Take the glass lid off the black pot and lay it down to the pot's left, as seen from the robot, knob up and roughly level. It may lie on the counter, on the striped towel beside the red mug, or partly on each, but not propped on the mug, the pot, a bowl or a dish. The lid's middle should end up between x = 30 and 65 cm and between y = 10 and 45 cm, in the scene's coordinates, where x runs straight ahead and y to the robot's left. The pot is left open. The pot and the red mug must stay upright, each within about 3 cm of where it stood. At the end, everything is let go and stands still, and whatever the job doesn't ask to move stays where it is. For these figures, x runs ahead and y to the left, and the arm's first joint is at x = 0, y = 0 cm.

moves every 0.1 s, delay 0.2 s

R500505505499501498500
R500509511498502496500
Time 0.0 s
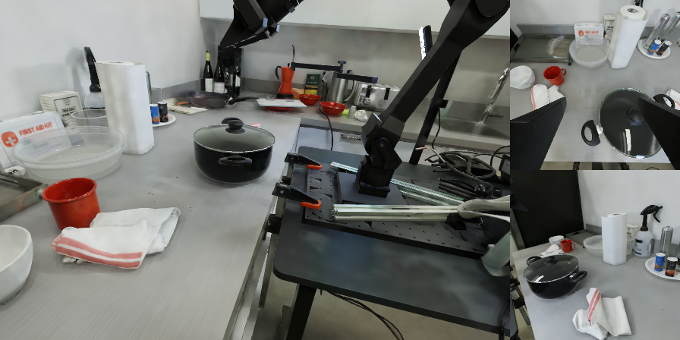C528 R486505396426565518525501597087

R501521524496505491500
R501530533495507487500
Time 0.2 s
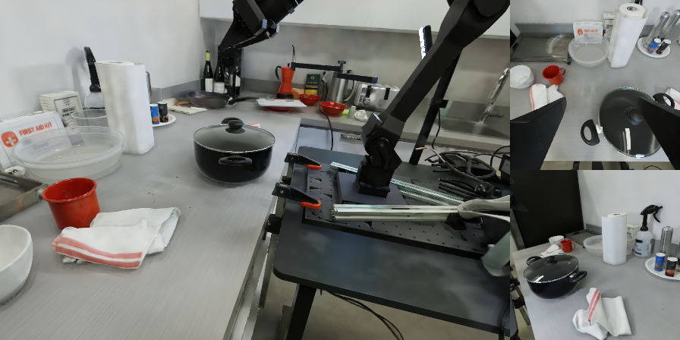C528 R486506397428566519526502596087

R501540541494509483500
R502544544493510482500
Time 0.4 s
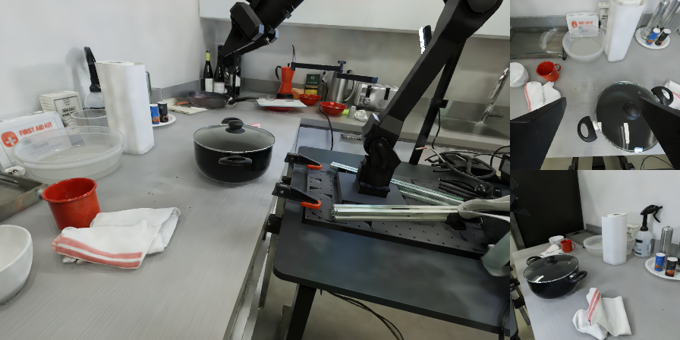C528 R487511402433572519531503595087

R502547543492510482500
R502550540492510482500
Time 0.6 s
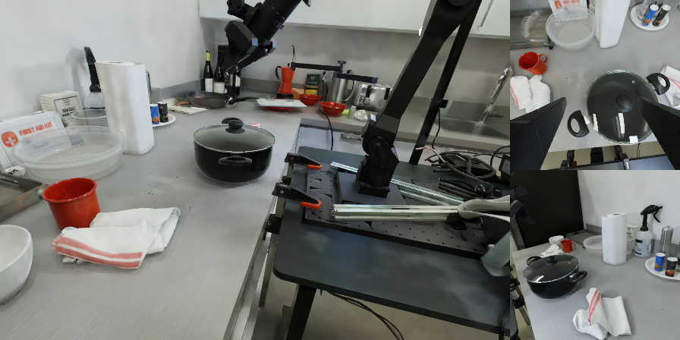C528 R487519410444581520537503593087

R501549531493509483500
R501548524494509485500
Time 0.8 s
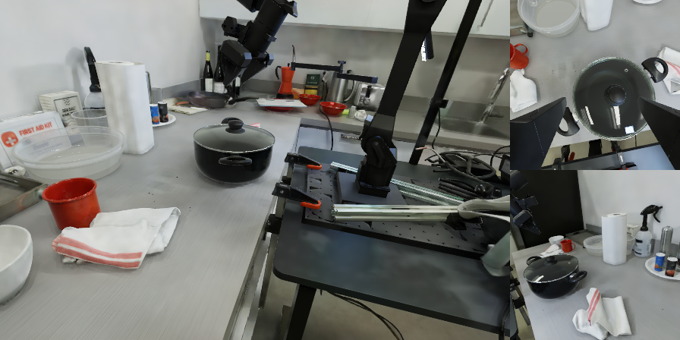C528 R488529419456588518545504589087

R501535513496506489500
R500523506497504493500
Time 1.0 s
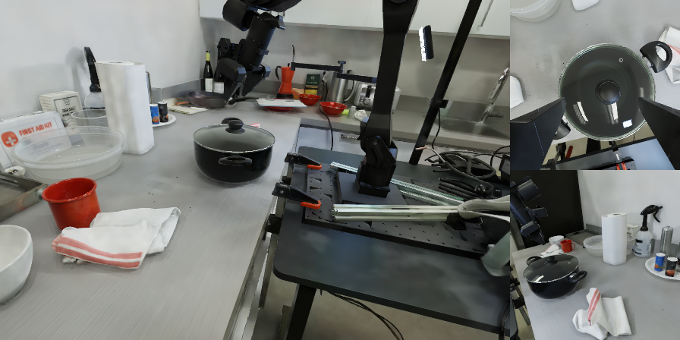C528 R489539424468593516550503587087

R499508502499501497500
R499502501
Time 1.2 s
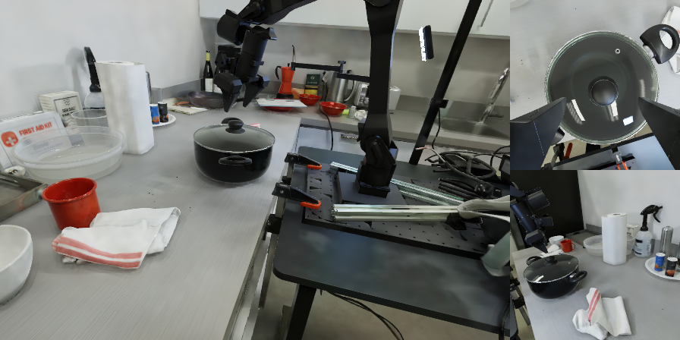C528 R489545426476596514554501584087

hold
hold
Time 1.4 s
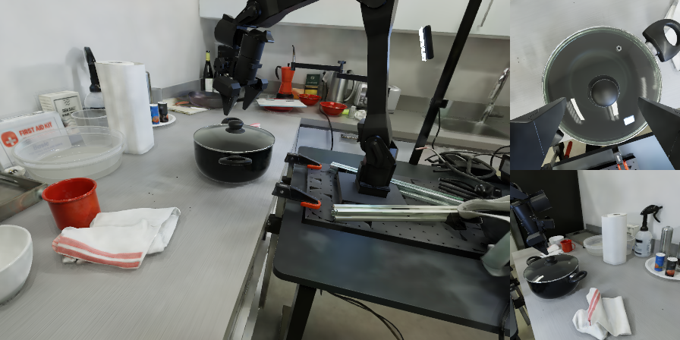C528 R489547426478597513554501584087

hold
R499505503500500501494
R499510505500501500494
R498519505500501500490
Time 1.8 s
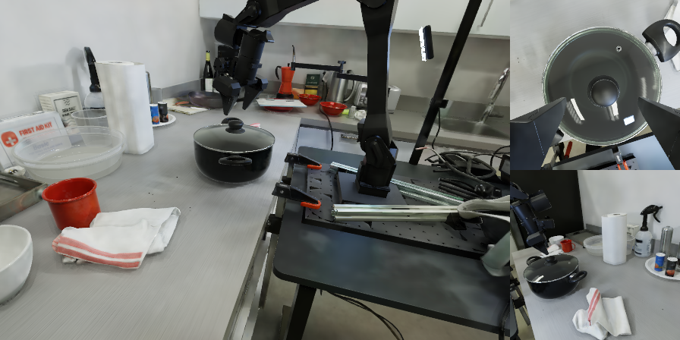C528 R489547426477596514554501584084

R499525506500501500492
R499522504500501500492
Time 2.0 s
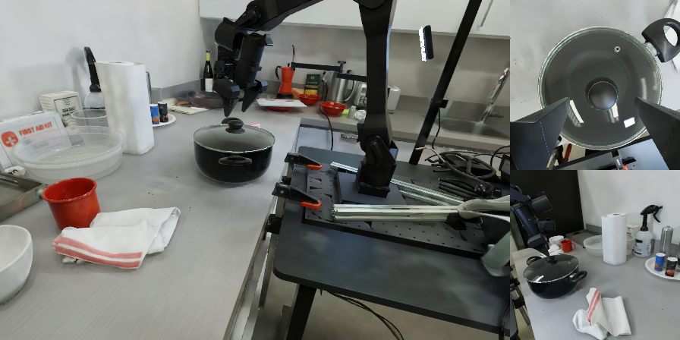C528 R489549427477596514555501584077

R499514502
R500507501500501500460
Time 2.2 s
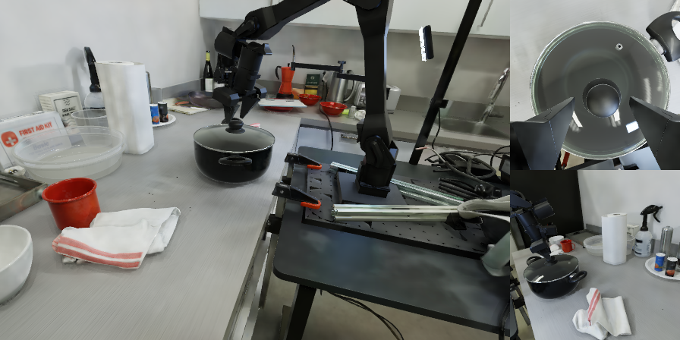C528 R489554428478596514556501583068

R500504500500500500460
R500501500500500501460
